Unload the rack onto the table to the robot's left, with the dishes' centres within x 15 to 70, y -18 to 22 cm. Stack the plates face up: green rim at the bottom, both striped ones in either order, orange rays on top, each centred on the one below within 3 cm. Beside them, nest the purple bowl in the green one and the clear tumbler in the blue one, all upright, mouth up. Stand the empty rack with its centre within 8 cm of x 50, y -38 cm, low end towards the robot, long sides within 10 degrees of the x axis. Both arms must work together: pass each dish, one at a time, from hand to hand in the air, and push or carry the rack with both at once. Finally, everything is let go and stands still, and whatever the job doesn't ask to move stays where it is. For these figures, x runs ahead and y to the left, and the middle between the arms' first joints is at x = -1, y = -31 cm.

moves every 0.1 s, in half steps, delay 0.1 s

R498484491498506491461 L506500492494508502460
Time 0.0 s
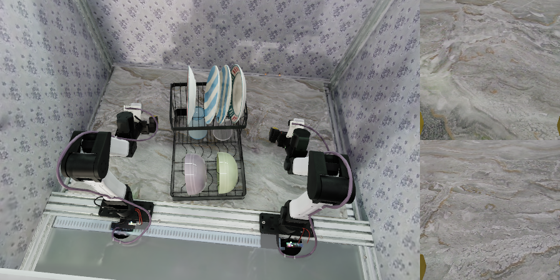C561 R582713387508550586599505488093 L428719403505544589600494497093

R496468480497512484461 L512498484487516503460
R485444468496514474480 L520494471481526506468
R480426462495516467500 L523482466481532506487
R484438458491518465500 L524476470486532505494
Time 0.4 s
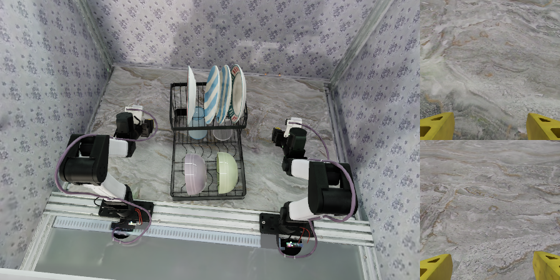C561 R576705384514549586599497486055 L430721398511553584599496489042

R484448455487516464500 L527482468486534505500
R481448458488512462500 L528488462483534505500
R474440456490508461500 L528486456481534503500
R491450468495508470500 L522482470489526502500
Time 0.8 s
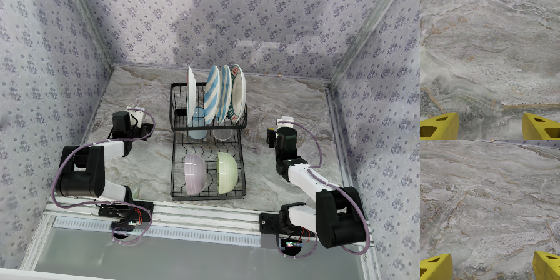C561 R568698378521550584597482486055 L433721391521561576597496476042

R489450467495506470500 L523480466489528502500
R481448463495502470500 L525484459487530501500
R461434457496494469500 L527478452487534501500
R478440469500498476500 L522476464492528500500
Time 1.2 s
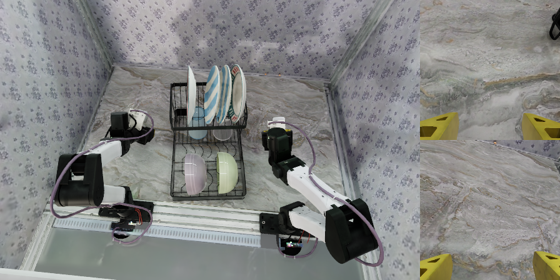C561 R562694374524550583595471490055 L435721386528566570594496466042

R484444466500498473500 L525478459490528498500
R478448460497496470500 L528480451487532498500
R463438455499488469500 L532476440487534498500
R462426451502484469500 L537472433488540495500
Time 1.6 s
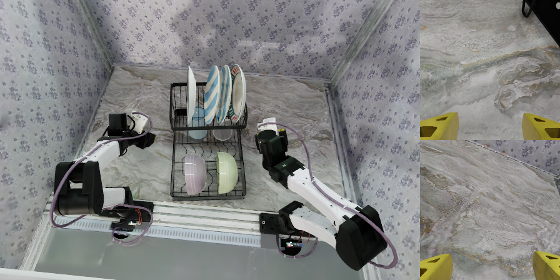C561 R554688368522548585592461498055 L438720379536571561589493455042

R468428449503484468500 L540472424486542494500
R477440453502488469500 L538476429486538491500
R479446452500486467500 L541474420485540489500
R479446449502484466500 L545470412485544486500
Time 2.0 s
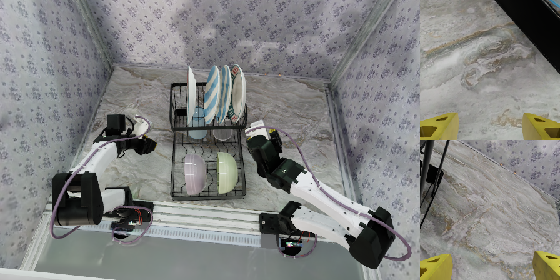C561 R543679360515545588585449512055 L442718367547575547579488440042

R484450455503486470500 L540468424489538488500
R486448457504484472500 L541464420490540485500
R487450455505482469500 L546462413487542482500
R490454461504484472500 L543462422490538482500
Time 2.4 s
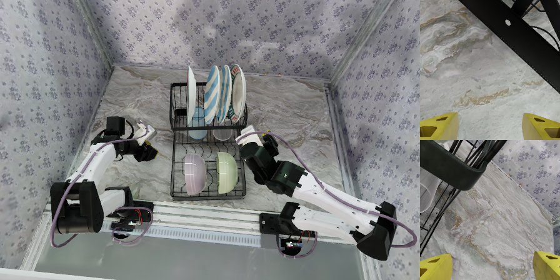C561 R536675353509545589577440522055 L446716358555575536569483429042

R488454460506482471500 L546458416489540478500
R488454460507482469500 L549454411487542477500
R491458463506484473500 L546454419489538478500
R491460465507482472500 L547448415490538474500
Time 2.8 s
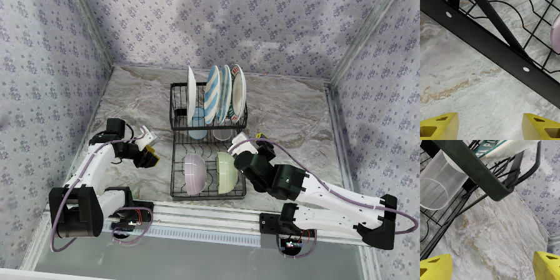C561 R529671344498544590564432534055 L451713347566573520553475419042

R489466464507482469500 L548444409489540472500
R491470468507484469500 L543446419489534472500
R489470467509482468500 L546440416489536470500
R488470465510480467500 L545434412486536467500
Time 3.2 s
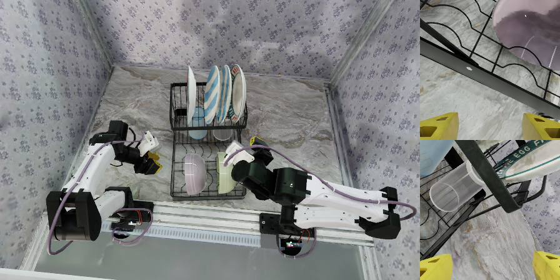C561 R525668337491543590553425541055 L456709337574567507537469412042

R492474470509482471500 L540436422488530468500
R492474470510482469500 L541430420486530467500
R491476468510480467500 L543426416485532462500
R492476473512484471500 L538430426486528467500
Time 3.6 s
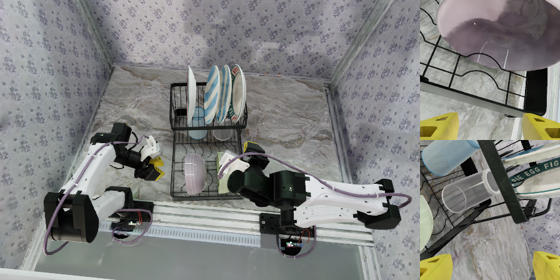C561 R520667330484544588536419547055 L461703328580559492518463409042

R491476468512480468500 L548444433486520469500
R488478465513478464500 L559458440487514474500
R483480456515472460500 L548468455487508479500
R484482458518472460500 L527480476484498485500
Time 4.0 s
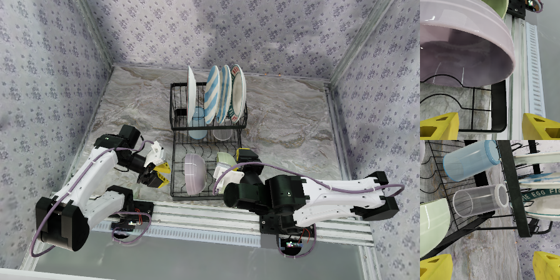C561 R515667322476545586517415550055 L468698318584551480500464407042

R497484473516482467500 L512484495482492489500
R501484480517486471500 L506488492482496492500
R502484485516488475500 L505490488485498492500
R501484483516488475500 L505490488485498492500
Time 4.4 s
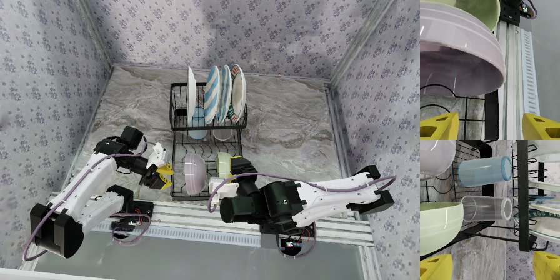C561 R512668316471546584499412548055 L469697319585549481502461408042

R501484486515490478500 L503492489488498492500
R505484493514492482500 L502494490493500495500
R504484496514494482500 L500496494
R504484496514494485500 L499498496
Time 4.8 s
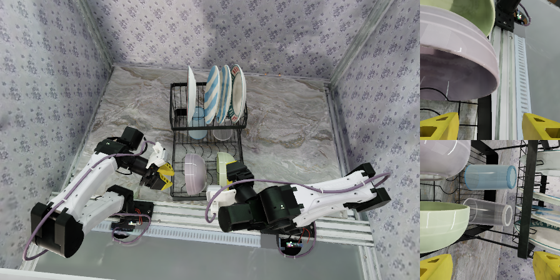C561 R511669313470547583491412546055 L470696318587546480502457410042

R502484490514492482500
R502486490514492482500
R504484496512494487500
R508482503512498489500
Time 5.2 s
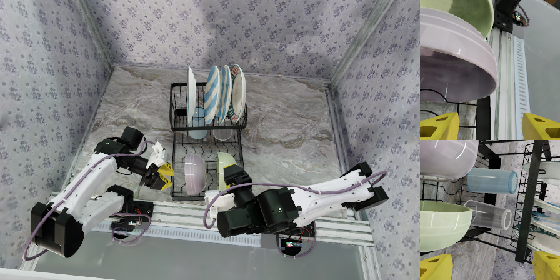C561 R510670310469547582484412545055 L470696318587545479501457410042

R511482506512500492500
R510482505510500494500
R508482506510500494500
R508482506510500496500
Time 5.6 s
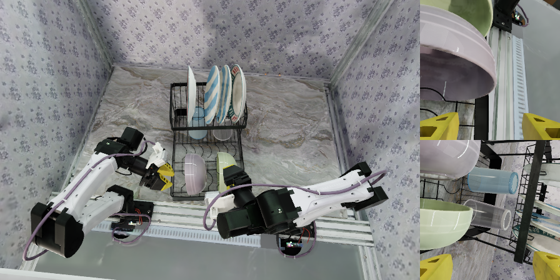C561 R510670310469547582482412544055 L470696317587545479502455410042

R507484507510500496500
R505488506507500496500
R504492504
R501494501
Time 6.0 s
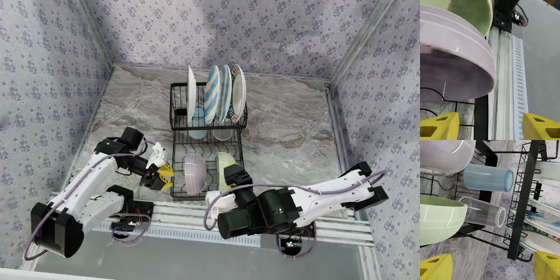C561 R511668311470545584480411540055 L470696317587545479501456410042

hold
hold
hold
hold
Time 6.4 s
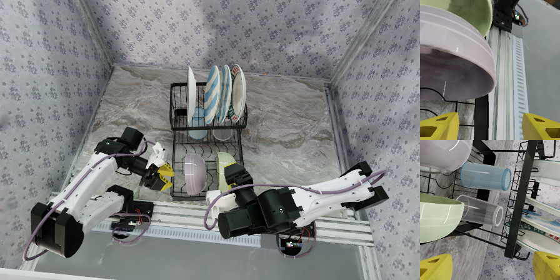C561 R511668311470544584480411540055 L470696317587545479501456410042

L517508495
L535516488
L553526485501498501500
L560524495504492502500
L553512517504486499500
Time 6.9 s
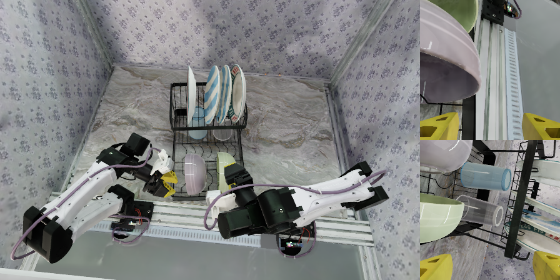C561 R511668311470544584480411540055 L473699311584547473497455411042

L551506527504482496500
L548502530506482495500
L547502520507486493500
L541496519507488493500
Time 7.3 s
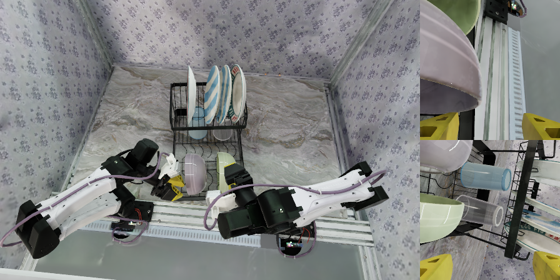C561 R511668311470544584480411540055 L479704310584549475500454411042

L536494522509488492500
L533492522509490492500
L532496517507492493500
L532498515506494492500
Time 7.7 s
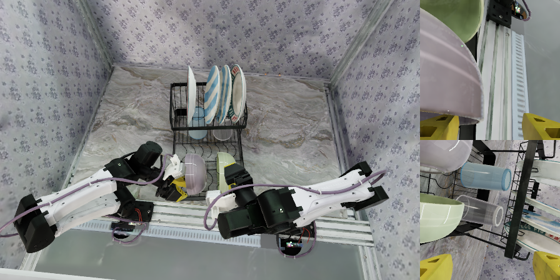C561 R511668311470544584480411540055 L482704310584549477502455411042

L533498513506494492500
L529494514508494491500
L525490516508494491500
L520486517508494491500
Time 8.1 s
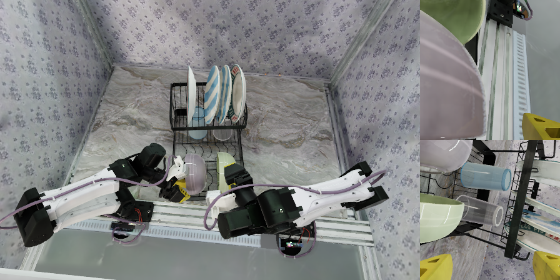C561 R511668311470544584480411540055 L485706310584549477502454411042

L518488514508494491500
L516488512506496492500
L515488511506496492500
L513488512507496493500
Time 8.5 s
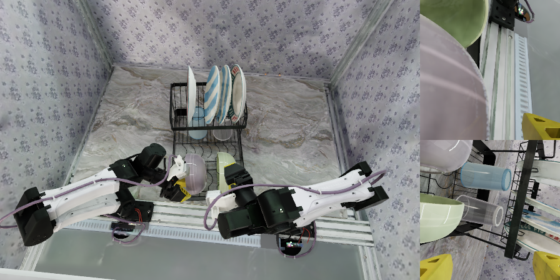C561 R511668311470544584480411540055 L485705311585548478503455411042

L511490509506498495460
L507492507504498496460
L504496504503500497480
L504488502505502493493
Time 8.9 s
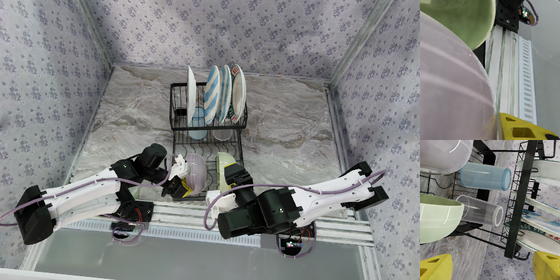C561 R511668311470544584480411540055 L486706311585549480505455411007

L504490502503502495493
L504490502503502495493
L504490502503502495493
L504490502503502495493
L504490502503502495493
L504490499503502495493
L504490499
L504490499
L504492502
L504492502
L504492502
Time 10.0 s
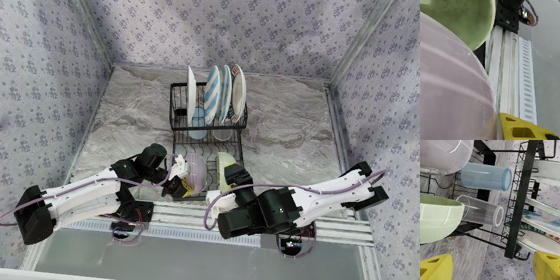C561 R511668311470545584479411540055 L486706312585548480505456411007

L503492500
L503494500
L501494499
L501494499
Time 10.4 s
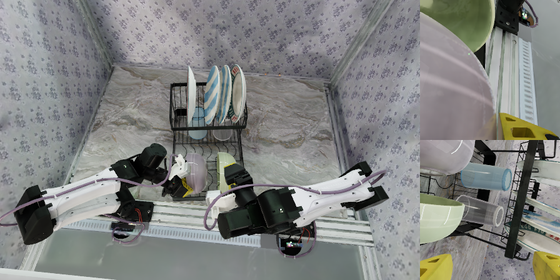C561 R511668311470545584479411540055 L487706312586548480504456410007

L500494500
L501494501
L500494500
L501494499
L501496499
L501494499
L500496500
L501496501
L499496501502500493493
L496496498502502487493
L507496499501502483493
L518494502501500483493
L532488506501500489493
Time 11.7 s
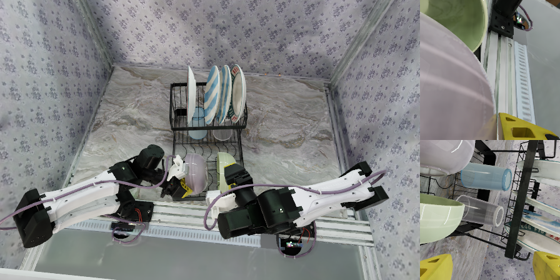C561 R511668311470545584480411540055 L487704311589541480499457410007

L539486508498498494493
L532466506
L522440510499494501493
L512400519499484501493
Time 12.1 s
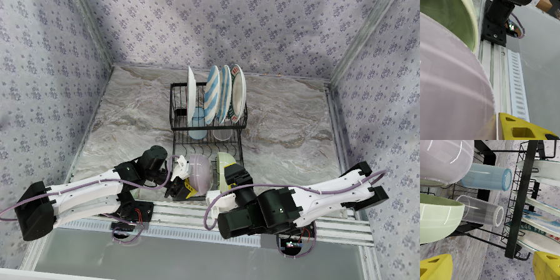C561 R511668311470545584480411540055 L491703310589539477496455411007

L502380520494478505493
L493398519482468513493
L489428521472460522493
L489460523461452529493
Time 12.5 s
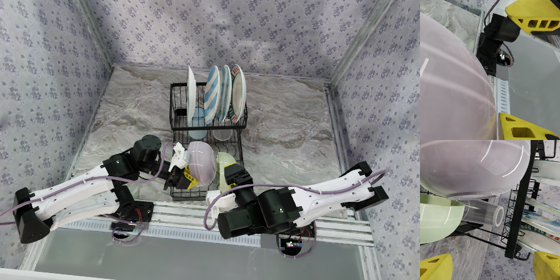C561 R511668311470545584480411540055 L493679311593532483499454411007

L487470530457448533493
L488466538459444529493
L489456545463442525493
L493456549465440523493
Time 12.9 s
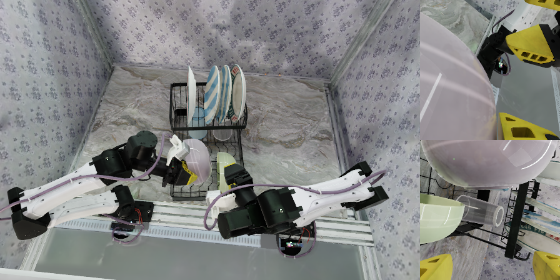C561 R511668311470545584480411540055 L492672312592538491517441421007

L496462552465440523493
L498468555465438523493
L498470558466438522493
L501470561468436521493
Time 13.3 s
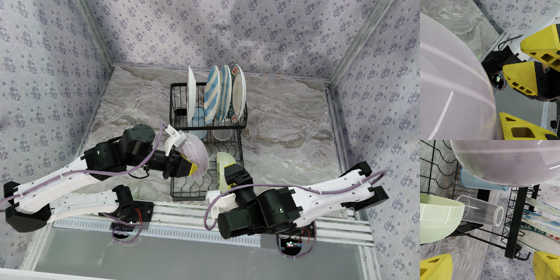C561 R511668311470545584480411540055 L493662316590543504536430438007

L503470564469436519493
L508472566471434518493
L509474567471434518493
L513478569473432518493
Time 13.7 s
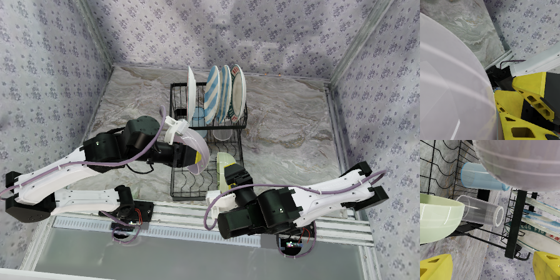C561 R511668311470545584480411540055 L496654321586549515550424459007

L516482569475432517493
L521486569476430516493
L526490568476430516493
L533494570479428516493
